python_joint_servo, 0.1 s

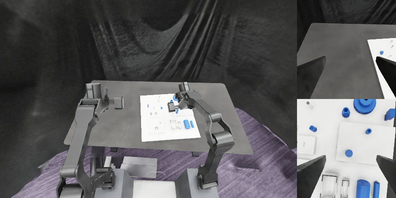R joints 10 107 82 -43 0 0, 423 -171 92, 36 7 -93, 18 -98 -1, 86. L joints 1 70 74 -44 1 1, 352 251 279, 76 -1 -65, -1 -100 0, 86. Camera -90 22 844, 62 2 -78, 0 -100 -2
right.servo_j([0.181, 1.862, 1.423, -0.759, -0.007, 0.002])
right.gripper.move(0.086)
left.servo_j([0.009, 1.226, 1.283, -0.771, 0.014, 0.016])
left.gripper.move(0.086)

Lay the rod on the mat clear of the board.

right.servo_j([0.194, 1.912, 1.443, -0.767, -0.002, 0.003])
